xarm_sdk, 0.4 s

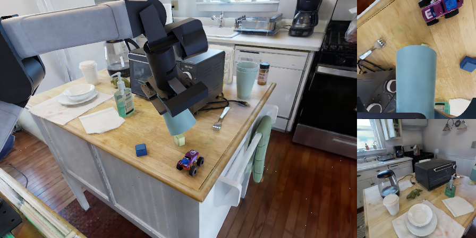R 423 -248 173, 40 12 -91, -81 51 -29, 59. Camera 7 -555 423, 70 46 -54, 52 -85 -5
arm.set_servo_cartesian([422.8, -248.3, 173.3, -162.1, 17.6, -116.3])
arm.set_gripper_position(673)

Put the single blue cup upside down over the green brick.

arm.set_servo_cartesian([433.5, -268.0, 163.8, -175.2, 37.9, -140.3])
arm.set_gripper_position(460)
